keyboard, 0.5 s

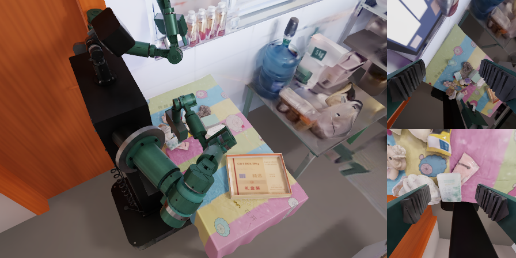R -92 1132 762, -5 99 9, 52 11 -85, 67. L -83 833 1179, 25 96 12, 89 -18 -42, 80. Camera 1230, 0 81 58, 100 0 0

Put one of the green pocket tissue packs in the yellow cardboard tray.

R> f9 w2 i1 q2 l1
